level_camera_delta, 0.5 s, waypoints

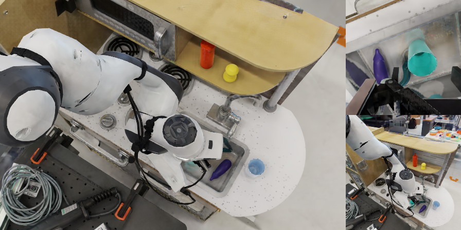R 60 1045 265, 12 99 10, -62 -1 78, 75. Camera 1078, 0 94 35, 100 0 0

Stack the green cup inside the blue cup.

R504545503499500499499
